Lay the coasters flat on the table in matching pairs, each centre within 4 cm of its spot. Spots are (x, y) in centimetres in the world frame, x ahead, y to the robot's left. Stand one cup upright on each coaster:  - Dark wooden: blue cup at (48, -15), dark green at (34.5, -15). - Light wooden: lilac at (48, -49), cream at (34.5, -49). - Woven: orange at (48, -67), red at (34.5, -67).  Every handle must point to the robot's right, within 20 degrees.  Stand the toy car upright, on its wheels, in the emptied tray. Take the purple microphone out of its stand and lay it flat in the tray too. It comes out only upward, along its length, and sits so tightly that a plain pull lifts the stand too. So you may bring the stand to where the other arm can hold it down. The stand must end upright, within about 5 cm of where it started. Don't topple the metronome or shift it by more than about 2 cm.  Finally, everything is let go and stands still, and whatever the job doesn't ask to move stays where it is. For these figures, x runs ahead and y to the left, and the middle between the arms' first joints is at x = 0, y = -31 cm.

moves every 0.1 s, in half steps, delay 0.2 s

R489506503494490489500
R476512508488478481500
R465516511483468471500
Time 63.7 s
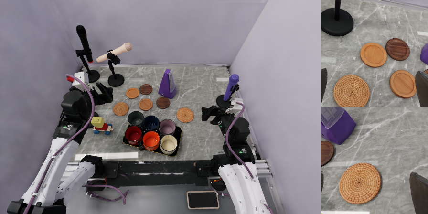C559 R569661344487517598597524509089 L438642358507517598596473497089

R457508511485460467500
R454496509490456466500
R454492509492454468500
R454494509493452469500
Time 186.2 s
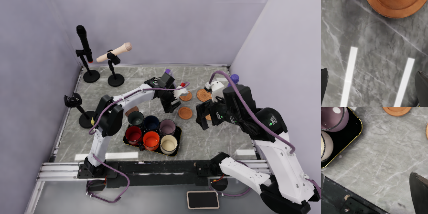C559 R552642324464571560586500552088 L520697369555582515528498404088

L443442570515476481500
L445444577515476478500
L448446582515476478500
L454446578513478477500
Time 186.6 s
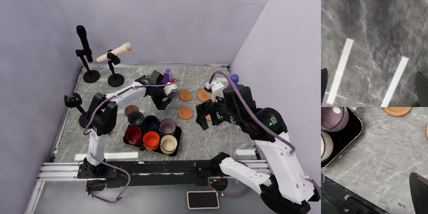C559 R552642324464571560586500552088 L508698376553582521541497409088

L456448582513480474500
L459454582512482473500
L463458578510484474500
L464468582509484476500
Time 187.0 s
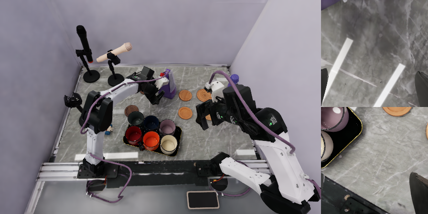C559 R552642324464571560586500552088 L498698386553579529553495415088

L466476586508484477500
L472480589508486477500
L474474599511484477500
L477464607515482478500
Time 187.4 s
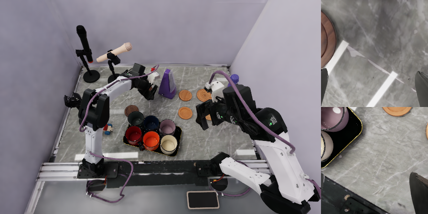C559 R552642324464571560586500552088 L489701394554578532562490422088

L482458607518484478500
L494460606518484484500
L501464605518486487500
L515468599518486492500
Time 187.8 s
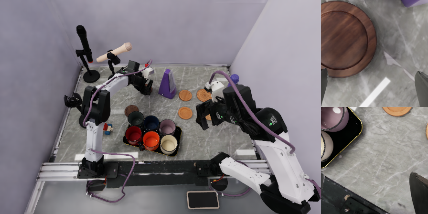C559 R552642324464571560586500552088 L483703406553576538569487429088

L521472586518486498500
L525482570517486505500
L529484557516486507500
L528480543514490505500
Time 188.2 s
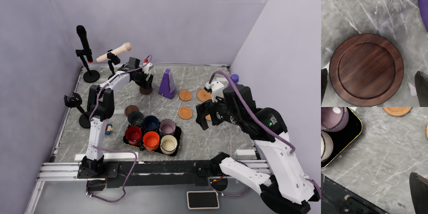C559 R552642324464571560586500552088 L484705417551574545574490434088

L528482534513494504500
L521480530514494502500
L515478533516494501500
L512480531516496501500
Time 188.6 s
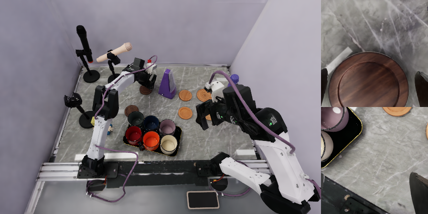C559 R552642324464571560586500552088 L488708419546576547576494436088

L514480529516498498500
L514482529517498497500
L514482529517500497500
L511484527517500497500
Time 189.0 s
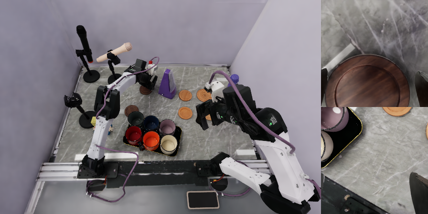C559 R552642324464571560586500552088 L488710419543577548578495437088

L511482524515500495500
L511480524514500497500
L511472527515500495500
L512466528515500495500
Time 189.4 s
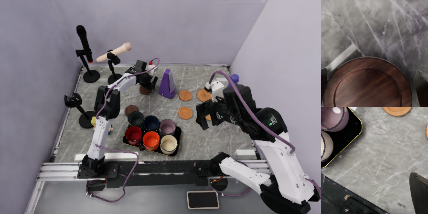C559 R552642324464571560586500552088 L488713419543577548578496437088

L512466528515500495500
L514468526515500495500
L512468525514500494500
L511472521513500495500
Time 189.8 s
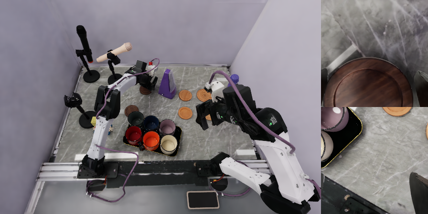C559 R552642324464571560586500552088 L489712420543576549578497438088

L506476517508500497500
L503480511
L502484507
L499494501
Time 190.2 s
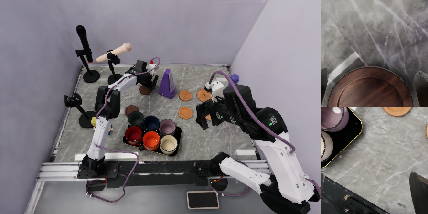C559 R552642324464571560586500552088 L490709423544573553578499437088

hold
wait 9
L499510499497500500495
L500518500497500500495
L499524499
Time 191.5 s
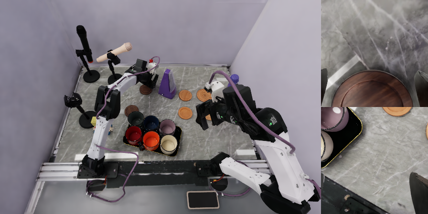C559 R552642324464571560586500552088 L490709423544572553578499437088

L500528497
L498532496
L498538493
L494540489
L491542486
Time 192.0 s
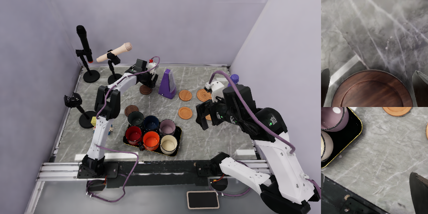C559 R552642324464571560586500552088 L490709423544572554578499437084

L479532475497502503500
L471516470497502503500
L449512452490502507500
L430512440485502510500
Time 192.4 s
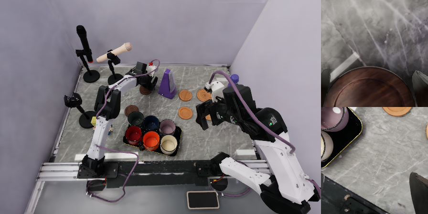C559 R552642324464571560586500552088 L489713421544573553578499437084

L419512438486500509500
L420512439488502507500
L432512444492502506500
L458510460494504503500
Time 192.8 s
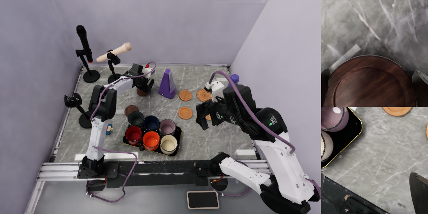C559 R552642324464571560586500552088 L480714414540577550579499438084

L469510466497506500500
L475510468497506500500
L473510467497506500500
L472508468
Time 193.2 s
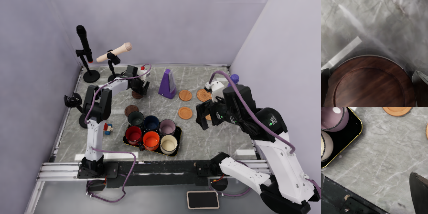C559 R552642324464571560586500552088 L474714410539578549579499438084

L474508473
L476508472
L476508472
L476508472
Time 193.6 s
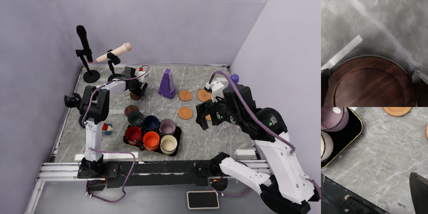C559 R552642324464571560586500552088 L471714408539578549578500438084

L481508477
L485508481
L491508483
L494508483
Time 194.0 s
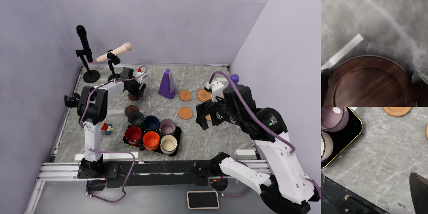C559 R552642324464571560586500552088 L469714406539578549578500438084

L495508485
L497508489
L498508490
L498508493
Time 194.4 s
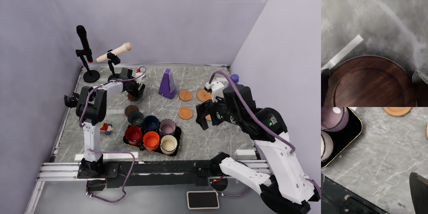C559 R552642324464571560586500552088 L468714405540578549577500437084

L498508493
L500508494
L500508494
L500508494
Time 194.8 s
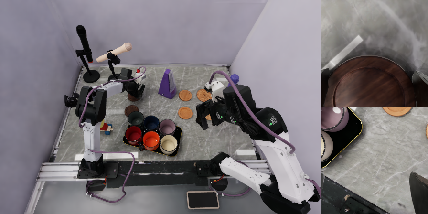C559 R552642324464571560586500552088 L468714405541577549577499436084

L500508494
L500506494
L500506494
L500506494
L500506494
L500506494
L500506494
L500506494
L500506494
L500506494
L500506494
L500506494
L498506496
L498506496
L501500499499500499505
L501494501499500499505
L506488508501500499500
L508482515506500500500
L512440519514500497500
L515400525524500495500
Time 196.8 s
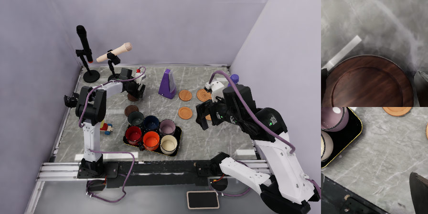C559 R552642324464571560586500552088 L469714404541578547577498436088

L516384524523500496500
L518368531525498496500
L526348519525496499500
L526362527527496498500
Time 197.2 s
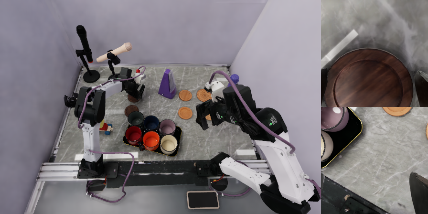C559 R552642324464571560586500552088 L468711401540580544577496437088

L529352510526494502500
L525348491524490503500
L523342467523486508500
L521360484526488505500
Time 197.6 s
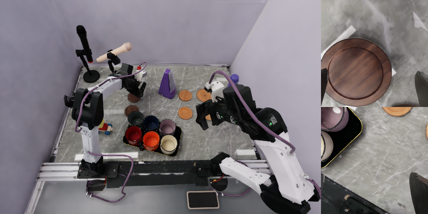C559 R552642324464571560586500552088 L471701396538582542578496437088

L516364474526488505500
L510378463521486506500
L508378445519486509500
L509368432522486509500
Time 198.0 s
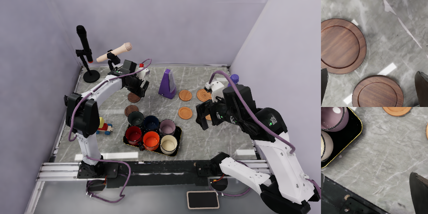C559 R552642324464571560586500552088 L474687387533584543580500440088

L512364426526488505500
L506370426524488503500
L500376426526488502500
L502380428525490499500
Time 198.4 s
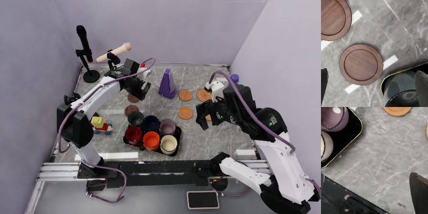C559 R552642324464571560586500552088 L476672372528584546581504441088

L503378429528492496500
L505372431529494492500
L503370432534496488500
L506364432533496485500
